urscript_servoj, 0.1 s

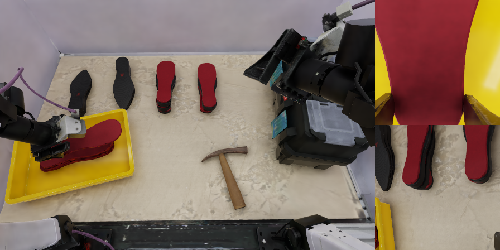R joints 12 66 76 -39 -11 34, 322 -184 332, 80 36 -49, 3 -83 -56, 90. L joints 20 82 60 -62 20 93, 254 372 108, 19 -29 -94, -95 -29 -10, 49. Camera 0 -7 694, 49 -1 -87, -1 -100 0
servoj([0.2086, 1.1482, 1.3197, -0.6769, -0.1876, 0.5951]) # right
rq_move(0) # right
servoj([0.3514, 1.4298, 1.0478, -1.0869, 0.3444, 1.6215]) # left
rq_move(116) # left

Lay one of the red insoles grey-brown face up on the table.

servoj([0.2185, 1.2405, 1.4098, -0.7746, -0.2950, 0.6841]) # right
servoj([0.3041, 1.3229, 0.9907, -1.0145, 0.5289, 1.5766]) # left
rq_move(230) # left
